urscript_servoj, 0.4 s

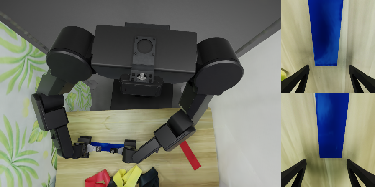R joints -22 36 40 -69 3 65 40, 456 -306 37, 0 0 -100, 100 0 0, 73. L joints 28 1 -56 58 12 -40 -71, 454 -44 35, -1 -1 -100, -100 -3 1, 73. Torso joints 0. Base. Camera 293 6 1028, -19 -2 -98, -8 100 0
servoj([-0.3834, 0.6310, 0.6998, -1.2065, 0.0529, 1.1314, 0.6985]) # right
rq_move(68) # right
servoj([0.4882, 0.0091, -0.9857, 1.0075, 0.2058, -0.6995, -1.2404]) # left
rq_move(70) # left
set_torso([0.000])
set_base([0.000, 0.000, 0.0000])

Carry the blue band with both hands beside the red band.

servoj([-0.3916, 0.6160, 0.7308, -1.1593, 0.1035, 1.1023, 0.6373]) # right
rq_move(66) # right
servoj([0.5102, 0.0159, -1.0338, 0.9414, 0.2019, -0.6798, -1.1786]) # left
rq_move(67) # left
